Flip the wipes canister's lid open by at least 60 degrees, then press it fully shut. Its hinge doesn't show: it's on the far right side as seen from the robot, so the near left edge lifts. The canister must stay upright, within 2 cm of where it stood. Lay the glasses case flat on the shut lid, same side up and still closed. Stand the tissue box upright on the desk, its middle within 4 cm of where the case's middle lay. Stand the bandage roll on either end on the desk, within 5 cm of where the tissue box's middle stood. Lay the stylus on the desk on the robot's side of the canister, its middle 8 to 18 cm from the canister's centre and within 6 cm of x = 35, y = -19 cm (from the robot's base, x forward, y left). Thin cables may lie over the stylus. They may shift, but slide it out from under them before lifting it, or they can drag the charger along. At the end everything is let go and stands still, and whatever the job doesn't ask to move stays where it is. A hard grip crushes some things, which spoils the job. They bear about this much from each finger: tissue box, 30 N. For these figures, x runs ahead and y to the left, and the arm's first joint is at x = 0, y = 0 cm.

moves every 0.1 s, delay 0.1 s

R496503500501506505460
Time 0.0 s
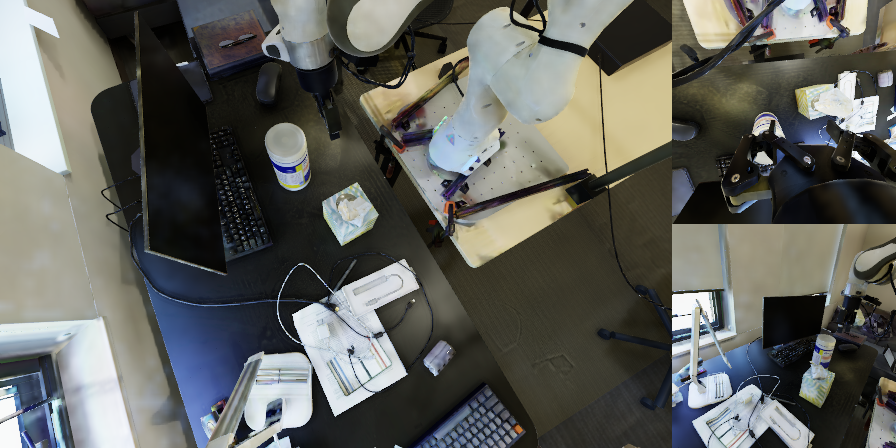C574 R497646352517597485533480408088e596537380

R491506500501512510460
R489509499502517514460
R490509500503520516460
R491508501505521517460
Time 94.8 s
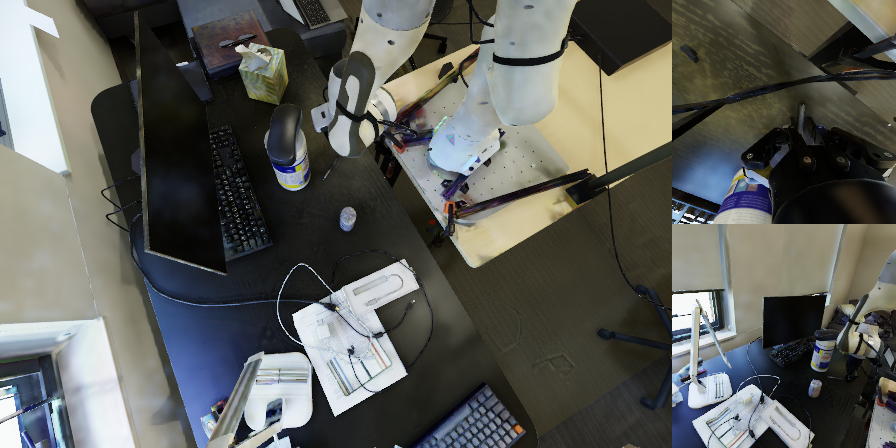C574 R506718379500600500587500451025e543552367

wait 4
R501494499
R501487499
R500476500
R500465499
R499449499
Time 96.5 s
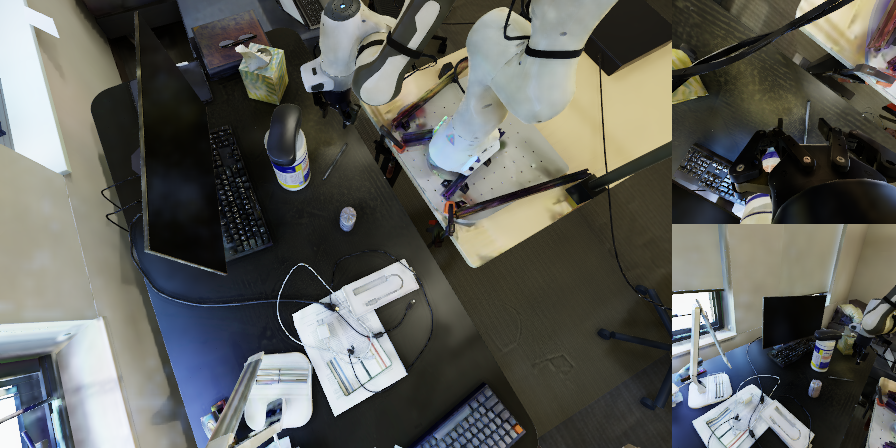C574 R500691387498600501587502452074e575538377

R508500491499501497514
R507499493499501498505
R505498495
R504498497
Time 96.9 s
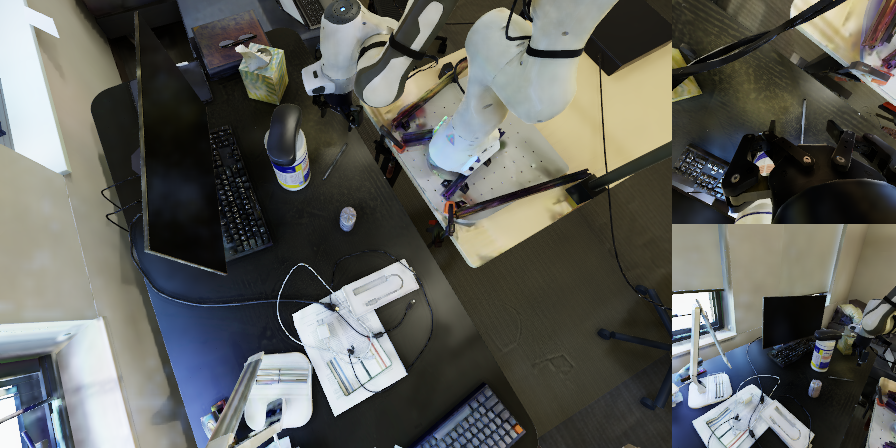C574 R502691386500600501587500451088e576538377

R502498498
R501498499
hold
hold
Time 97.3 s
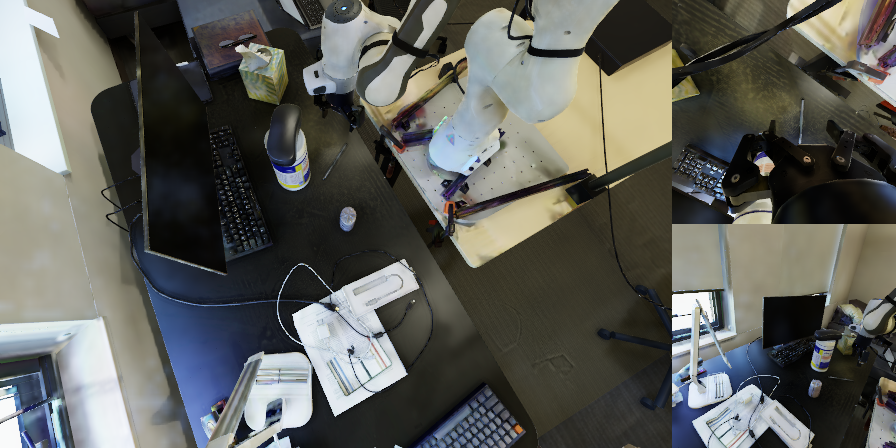C574 R502691385500600500587500451088e577538378

hold
hold
hold
hold
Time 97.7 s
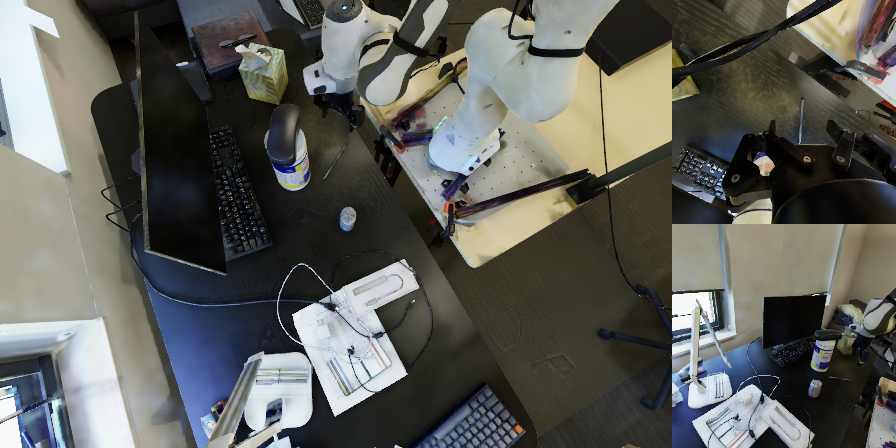C574 R502691385500600499587500451088e577538378

hold
hold
hold
hold
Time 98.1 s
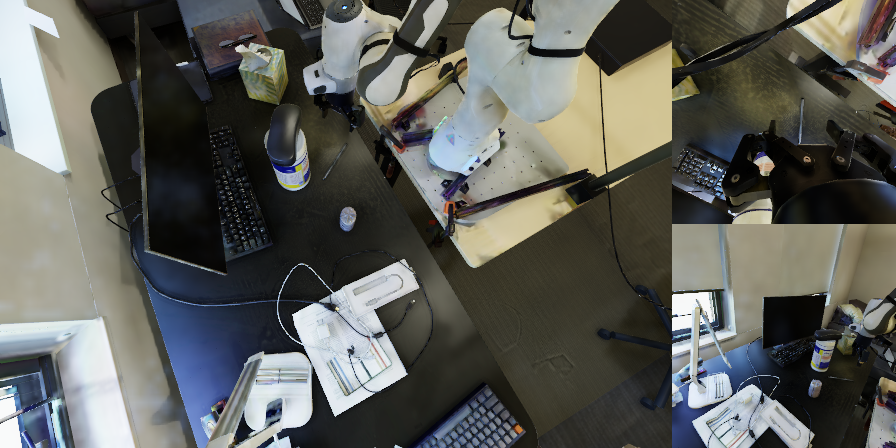C574 R502691385500600499587500451088e577538378

hold
hold
hold
hold
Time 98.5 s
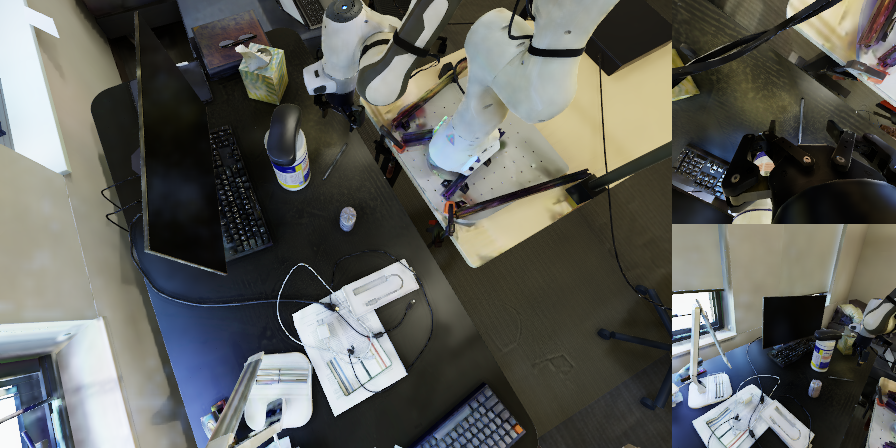C574 R502691385500600499587500451088e577538378

hold
hold
hold
hold
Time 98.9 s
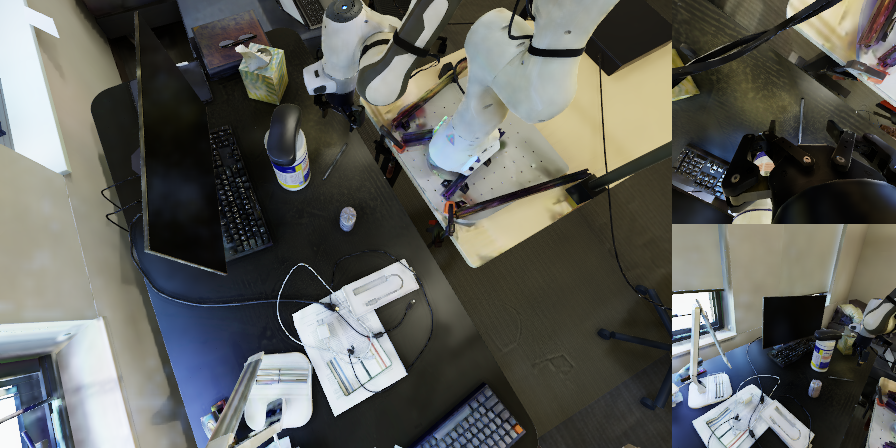C574 R502691385500600499587500451088e577538378

done
